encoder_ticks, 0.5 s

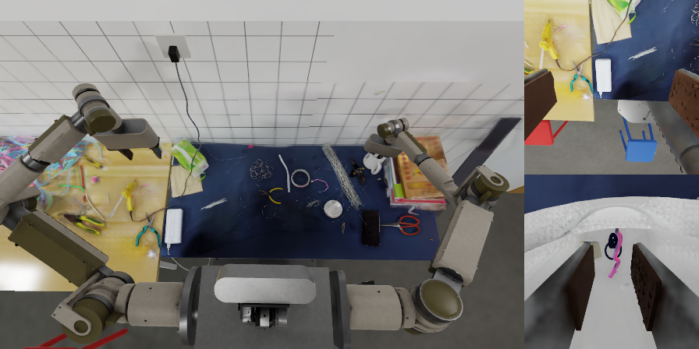R joints -18 52 -56 -96 -72 -146, 606 -508 53, 0 0 -100, -26 -97 0, 27. L joints -30 37 -103 -114 108 -57, 420 379 467, 1 -1 -100, 5 -100 1, 84. Camera 42 -3 1260, 37 1 -93, 1 -100 -1
1841,2642,1414,958,1224,383,27,1707,2469,873,748,3273,1397,84

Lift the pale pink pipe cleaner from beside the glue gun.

1891,2621,1375,970,1176,399,26,1705,2468,876,749,3275,1401,84
